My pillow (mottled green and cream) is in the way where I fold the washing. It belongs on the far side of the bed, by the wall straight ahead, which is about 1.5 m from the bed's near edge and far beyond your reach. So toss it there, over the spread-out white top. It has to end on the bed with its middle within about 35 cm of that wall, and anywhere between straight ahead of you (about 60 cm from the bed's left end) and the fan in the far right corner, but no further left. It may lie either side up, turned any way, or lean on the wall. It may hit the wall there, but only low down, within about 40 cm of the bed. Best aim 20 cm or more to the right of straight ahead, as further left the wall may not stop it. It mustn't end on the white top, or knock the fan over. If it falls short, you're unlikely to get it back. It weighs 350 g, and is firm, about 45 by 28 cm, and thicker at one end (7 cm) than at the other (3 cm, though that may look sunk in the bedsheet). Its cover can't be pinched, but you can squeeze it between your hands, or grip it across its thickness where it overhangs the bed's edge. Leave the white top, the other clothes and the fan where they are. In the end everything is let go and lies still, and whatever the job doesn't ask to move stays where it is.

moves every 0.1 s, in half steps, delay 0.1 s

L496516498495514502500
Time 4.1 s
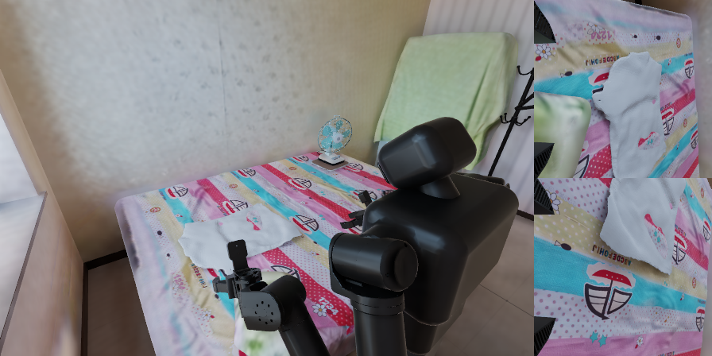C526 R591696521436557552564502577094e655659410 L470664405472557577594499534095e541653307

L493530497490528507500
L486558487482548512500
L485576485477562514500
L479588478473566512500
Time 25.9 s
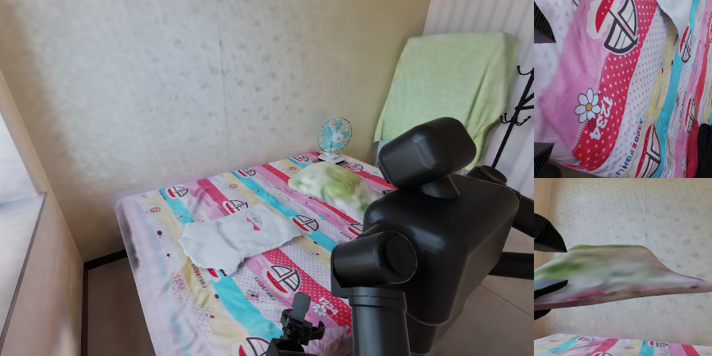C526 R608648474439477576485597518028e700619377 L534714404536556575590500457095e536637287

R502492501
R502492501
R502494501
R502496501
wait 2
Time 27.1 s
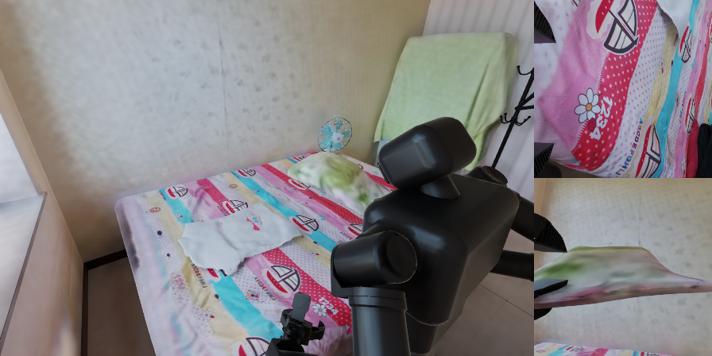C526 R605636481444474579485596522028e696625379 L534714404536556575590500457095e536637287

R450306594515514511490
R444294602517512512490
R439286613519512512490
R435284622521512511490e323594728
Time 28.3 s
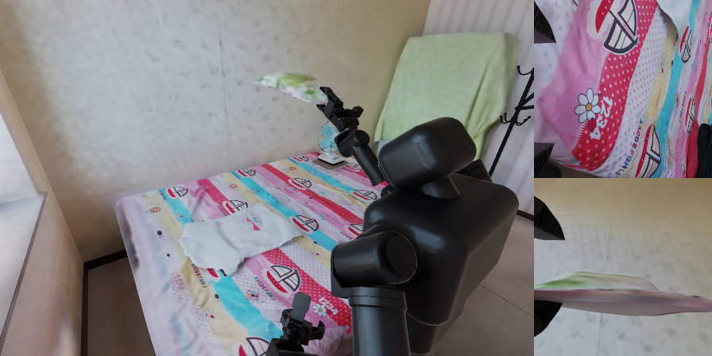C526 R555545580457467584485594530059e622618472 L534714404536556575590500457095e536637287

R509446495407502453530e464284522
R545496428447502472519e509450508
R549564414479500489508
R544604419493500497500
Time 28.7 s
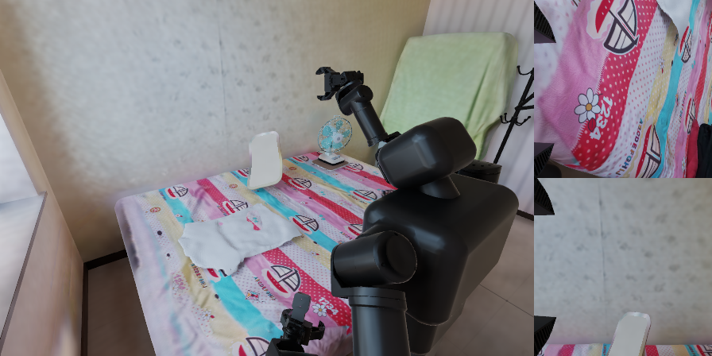C526 R555540580456522587510598481094e615588478 L534714404536556575590500457095e536637287

R534602432
R529584443
R519550471
R507522494
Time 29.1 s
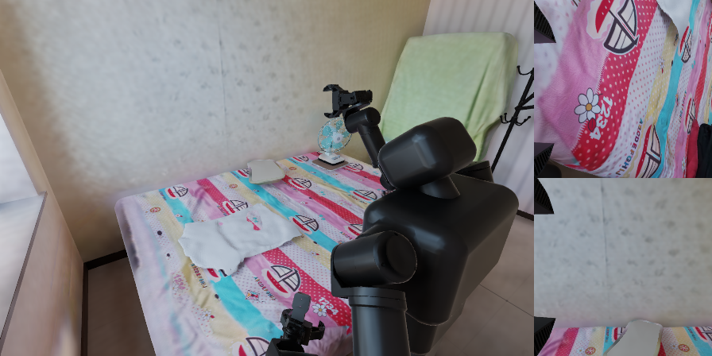C526 R561556566456523587510597479094e622609476 L534714404536556575590500457095e536637287

R504508502
R504510502
R503510503
R505510504
R503508503
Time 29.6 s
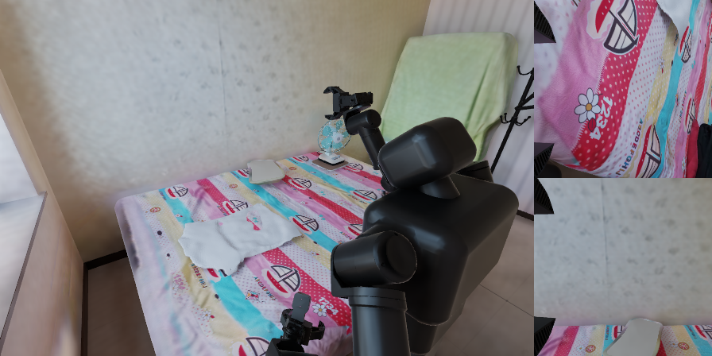C526 R562557566456524587510597479094e623611476 L534714404536556575590500457095e536637287

R500504500
hold
hold
hold
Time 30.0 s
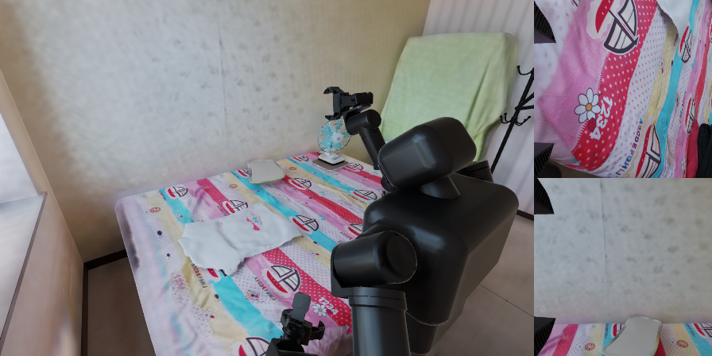C526 R562558566456524587511597478094e623611476 L534714404536556575590500457095e536637287

hold
hold
hold
hold
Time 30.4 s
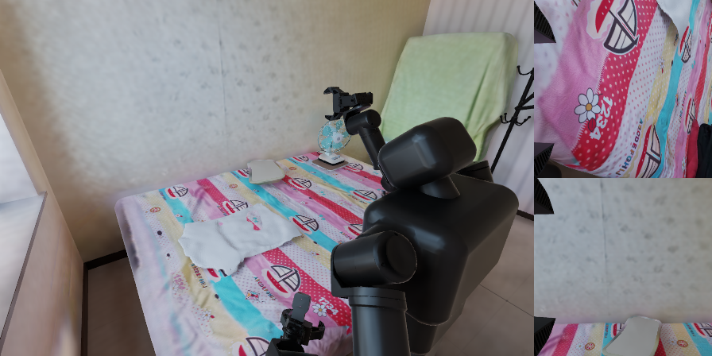C526 R562558566457524587511597478094e623611476 L534714404536556575590500457095e536637287

hold
hold
hold
hold
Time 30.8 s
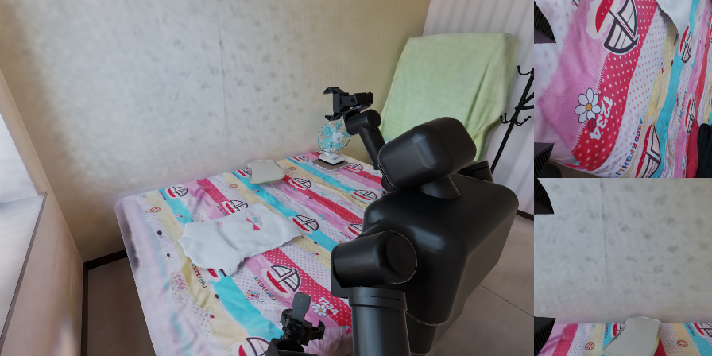C526 R562558566457524587511597478094e623611476 L534714404536556575590500457095e536637287

hold
hold
hold
hold
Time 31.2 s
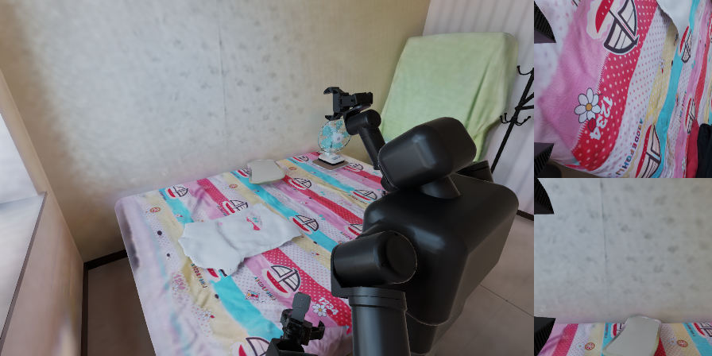C526 R562558566457524587511597478094e623611476 L534714404536556575590500457095e536637287

done
